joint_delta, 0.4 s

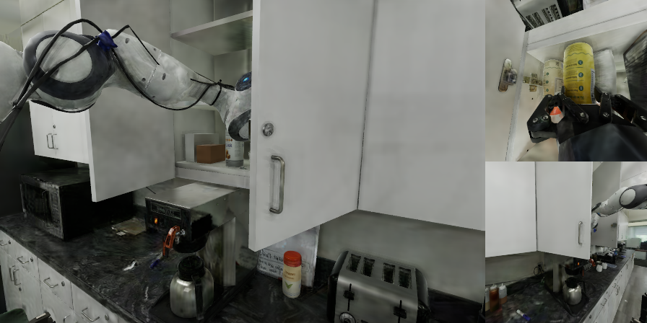R joints -7 37 -10 -75 42 170 -39, 876 -252 631, 85 -16 -51, 19 98 0, 70. Camera 111 -585 688, 76 64 -14, 64 -76 1

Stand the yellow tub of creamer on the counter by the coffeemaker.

R507483490492485490518460
